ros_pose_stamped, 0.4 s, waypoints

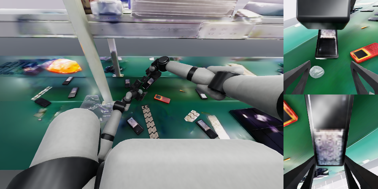R 660 -37 134, 38 -12 -92, 68 71 19, 52. L 569 51 94, 72 -64 -26, -69 -70 -17, 80. Base. Camera 65 59 566, 69 0 -72, 0 -100 1
right_pose: {position: {x: 0.6603, y: -0.0365, z: 0.1335}, orientation: {x: 0.380, y: 0.902, z: 0.021, w: 0.202}}
right_gripper: {position: 0.0521}
left_pose: {position: {x: 0.5694, y: 0.0507, z: 0.0940}, orientation: {x: 0.712, y: -0.347, z: 0.587, w: 0.166}}
left_gripper: {position: 0.0802}
base: {forward: 0.0000, left: 0.0000, turn_left: 0.000}

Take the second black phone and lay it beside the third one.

right_pose: {position: {x: 0.6548, y: -0.0309, z: 0.1344}, orientation: {x: 0.381, y: 0.902, z: 0.020, w: 0.203}}
right_gripper: {position: 0.0335}
left_pose: {position: {x: 0.5767, y: 0.0437, z: 0.0953}, orientation: {x: 0.711, y: -0.347, z: 0.588, w: 0.166}}
left_gripper: {position: 0.0816}
